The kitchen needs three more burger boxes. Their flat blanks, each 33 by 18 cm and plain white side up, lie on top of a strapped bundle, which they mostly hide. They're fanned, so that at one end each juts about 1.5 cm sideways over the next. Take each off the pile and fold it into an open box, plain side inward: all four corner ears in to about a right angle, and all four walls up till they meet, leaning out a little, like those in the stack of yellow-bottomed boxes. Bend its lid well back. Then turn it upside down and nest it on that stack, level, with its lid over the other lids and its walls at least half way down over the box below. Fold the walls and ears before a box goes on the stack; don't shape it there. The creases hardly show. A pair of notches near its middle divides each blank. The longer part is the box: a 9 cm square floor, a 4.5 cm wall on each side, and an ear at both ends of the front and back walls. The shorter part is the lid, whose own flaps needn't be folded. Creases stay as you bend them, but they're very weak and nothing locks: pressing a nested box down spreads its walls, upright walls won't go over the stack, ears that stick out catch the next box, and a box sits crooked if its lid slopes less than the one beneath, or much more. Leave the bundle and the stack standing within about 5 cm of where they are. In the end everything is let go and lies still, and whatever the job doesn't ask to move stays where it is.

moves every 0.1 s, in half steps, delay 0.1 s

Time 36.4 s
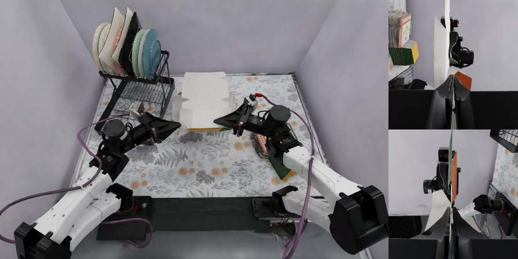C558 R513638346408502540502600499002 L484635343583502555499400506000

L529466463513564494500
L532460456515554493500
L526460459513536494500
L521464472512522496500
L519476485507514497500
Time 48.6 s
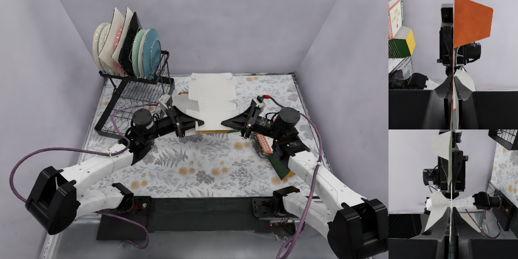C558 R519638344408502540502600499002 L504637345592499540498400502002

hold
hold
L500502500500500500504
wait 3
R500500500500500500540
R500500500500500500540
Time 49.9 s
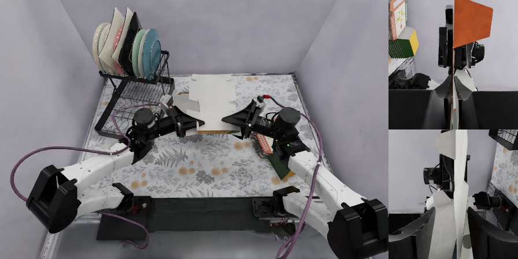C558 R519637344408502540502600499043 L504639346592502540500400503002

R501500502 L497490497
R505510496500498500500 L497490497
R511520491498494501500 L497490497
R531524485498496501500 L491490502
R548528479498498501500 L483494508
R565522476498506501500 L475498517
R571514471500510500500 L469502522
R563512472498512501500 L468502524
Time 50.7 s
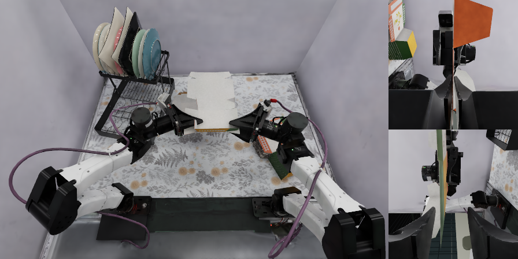C558 R527640342410500543501600501043 L502637348591500541499400502002

R554516477494516499500 L471504521
R530528473487518500500 L483506517498512501500
R515534467483524501500 L493508516498520501500
R502536455481534502500 L501510520497532503500
R499540457480544504500 L503504523500542503500
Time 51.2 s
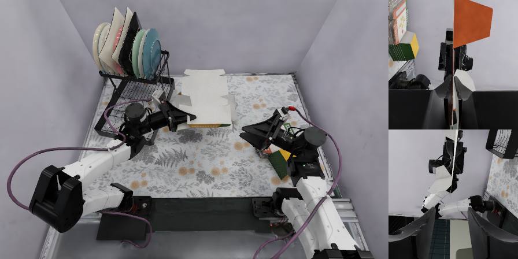C558 R535638335415496553501600508043 L497639352592500538499400503002

R487544462477552506496 L504500520501542502500
R482554478471562505500 L502498512503542500500
R481560505464568501494 L502500499503530500500
R489558527465578495490 L499498493503520500500
R501546536475576492491 L499498493503512500500
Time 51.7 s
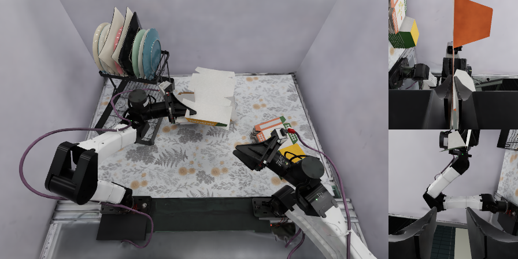C558 R527637319421490561494600508037 L498639356598501520500400504002

R503520536484570493489 L499498498503508500500
R506504542488564492489
R509490549494558492489 L499500506
R518468555499550498489 L498502507
R527460550502540506491 L499504506
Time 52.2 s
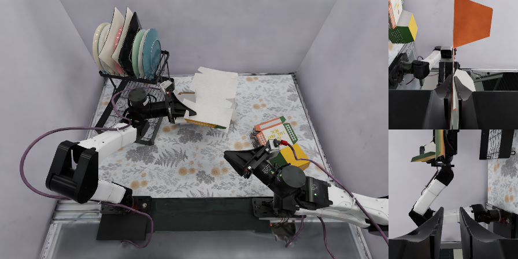C558 R521642319434502575503600499019 L498638355599500516500400503002

R522460534502526509491 L500506503
R513466526502516506493
R503470523501510504494
R498472523501508502495
R494474518
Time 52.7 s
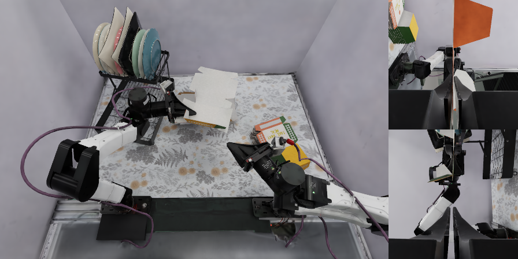C558 R524638325445500583500600500001 L498639356599500516500400502002

R492478509
R494480505
R496484501
R496484501
R497486503
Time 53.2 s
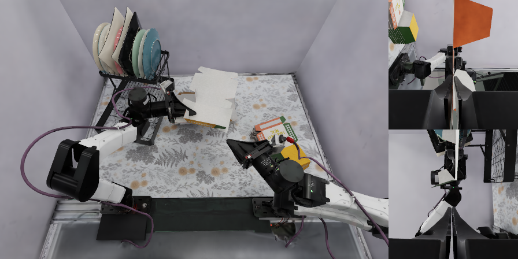C558 R523637326446500584499600500000 L498639356599500516500400502002

R497486503
R497488503
R497494500
hold
hold
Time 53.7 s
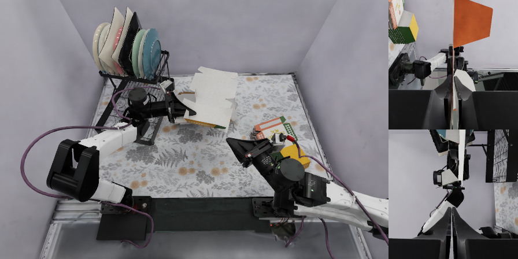C558 R523635327446499584499600500000 L498639356599500516500400502002

hold
R488498510499502498500
R474496521499504498500
R471498528
R477504529
R493496526
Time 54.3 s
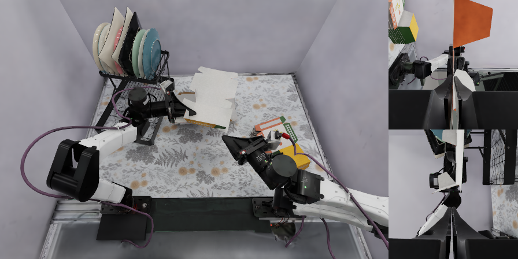C558 R519636330448502585503600499000 L498639356599500516500400502002

R503486526501500507500
R504488527
R503490526
R498488523501494504500
R497484518501494504500
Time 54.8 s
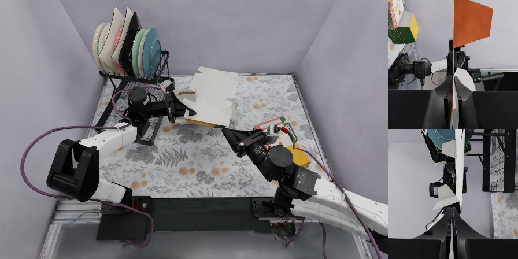C558 R520636337450502587502600499000 L498639356599500516500400502002

R491482515501494504500
R487480513501494504500
R488482510502494506500
R491484508502496506500
R493486503502498506500
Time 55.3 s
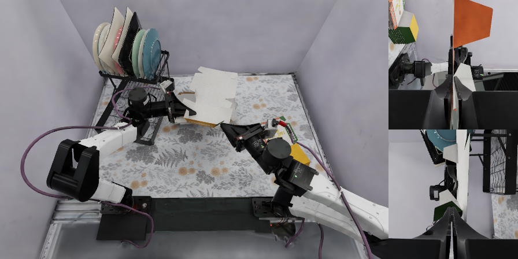C558 R519635340449503586502600498000 L498639356599501516500400503002

R496484501502498506500
R504482492502500506500
R510484484502500506500
R525488474502492506500
R540494467501484504500
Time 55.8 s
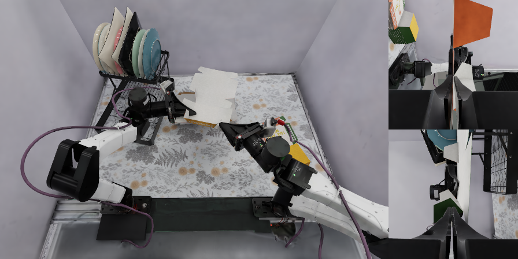C558 R518634340448502585501600498000 L498639356599501516500400503002

R557522469498472501500
R561560477496462495500
R531582480490462490500
R488616482484444487500
R457618478485430491500
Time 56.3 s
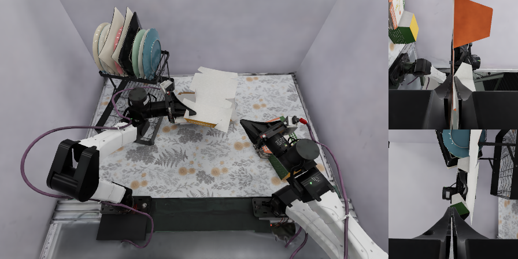C558 R534632340444494583497600505000 L498639356599501516500400503002

R442588495491426495500
R438546509497428500500
R435484493507442505500
R451440481516460507500
R473406473525478508500
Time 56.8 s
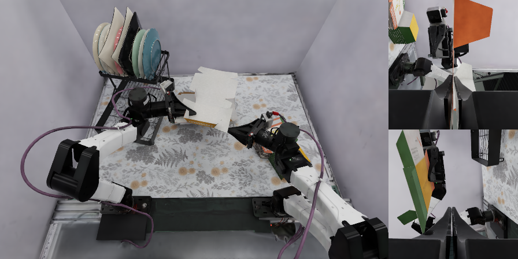C558 R525650345419510558503599486000 L498639356599501516500400503002

R484400474525486508500
R483432483511492504500
R481456489
R477470493
R479478499
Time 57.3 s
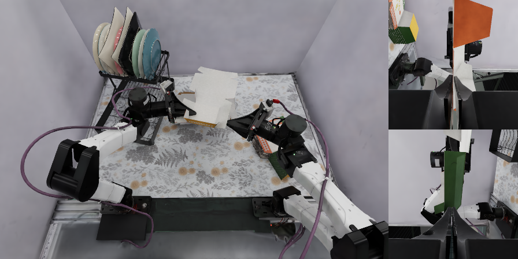C558 R522634343415499552499600500000 L498639356599501516500400503002

R480490504494502499500
R482496507493504498500
R488500507494504499500
R492500506494506499500
R504502502496506501500
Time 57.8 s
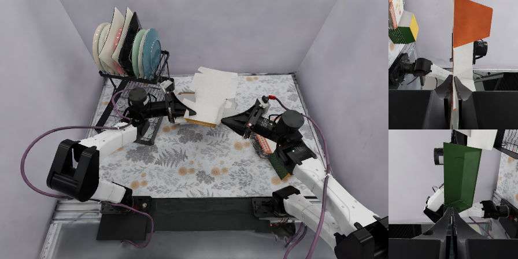C558 R518631343414500550500600499000 L498639356599501516500400503002

R512502493
R533506512497496500500
R550512534497490500500
R551516541494486499500
R544522539498476501500
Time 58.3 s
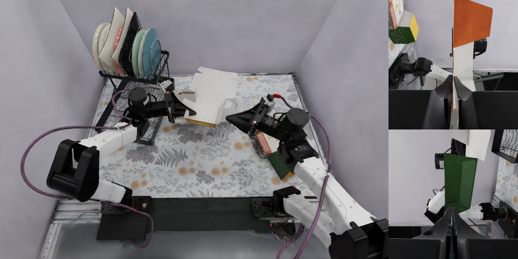C558 R524632347415501553500600498000 L498639356599501516500400503002

R537522527504468502500
R543518524511464504500
R535508515513470503500
R517518515513472503500
R504526517514474501500
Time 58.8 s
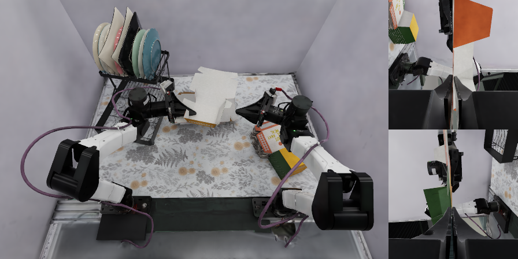C558 R533641358409503542499600492000 L498639356599501516500400503002

R503536529511478501500
R486534537508486501500
R470518532508492501500
R464484519511494501500
R465464511510498500500
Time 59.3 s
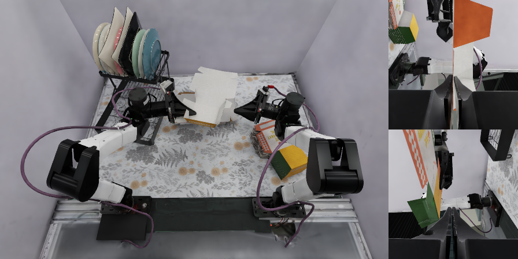C558 R532648365405501532499600494000 L498639356599501516500400503002

R477454506
R485452504
R489456499
R488460494
R485466494
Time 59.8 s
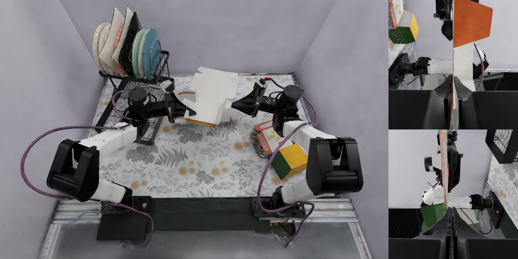C558 R529641367405500531500600499000 L498639356599501516500400503002

R482470494494502499500
R479474496
R478476495
R482482494
R488488494
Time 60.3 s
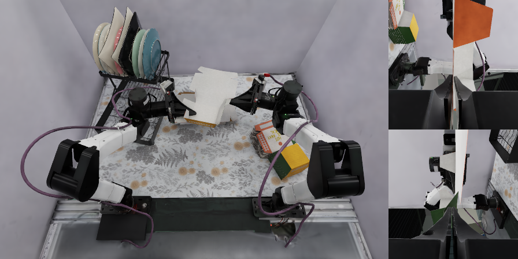C558 R527637367405500530500600498000 L498639356599501516500400503002

R493490495
R493490495
R493488495
R493488495
R495490494
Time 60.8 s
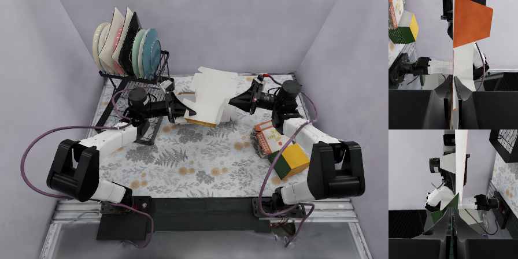C558 R526637367405501531500600496000 L498639356599501516500400503002

R497494497
R497500500
R500502503
hold
hold
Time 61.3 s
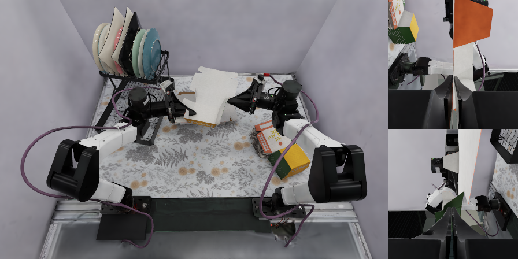C558 R525635366405501532500600497000 L498639356599501516500400503002

hold
R494500499501500502500
R489498499504500502500
R487496500
R486494501
R489494506
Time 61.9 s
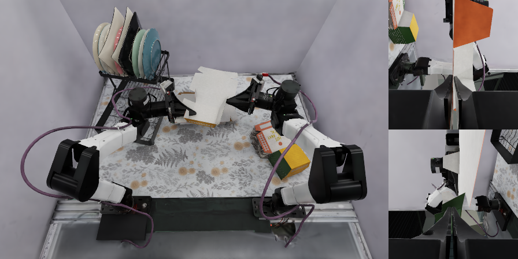C558 R524635366405501531500600498000 L498639356599501516500400503002

R491494508
R493494508
R495498507
R497500505
R498502507
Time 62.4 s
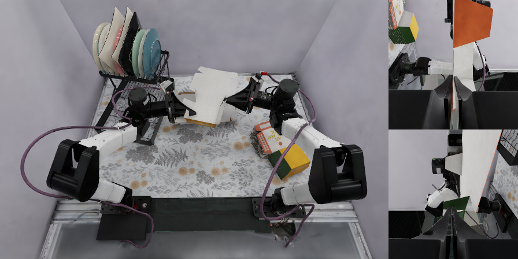C558 R523634366405500532500600499000 L498639356599501516500400503002

R499502506
R499502506
R507504502
R516502497
R524498473500506500500
